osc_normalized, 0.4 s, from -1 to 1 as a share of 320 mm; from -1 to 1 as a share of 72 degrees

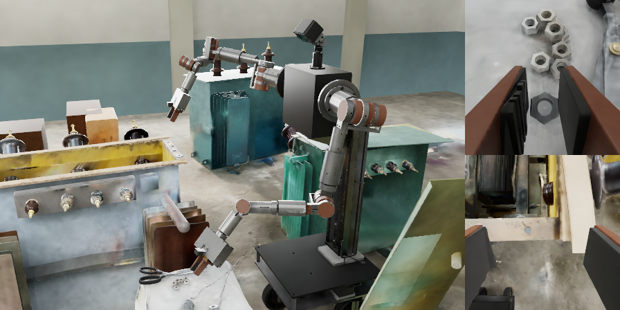R 526 -443 377, 49 0 -87, 0 -100 0, 56. L 645 419 42, 69 14 -71, 20 -98 0, 18. Camera 986 1739 978, -32 -88 -34, -94 34 0

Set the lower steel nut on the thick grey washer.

[0.000, 0.000, 0.000, 0.000, 0.000, 0.000, -0.56, -0.028, -0.207, 0.171, -0.004, -0.007, -0.133, 0.63]
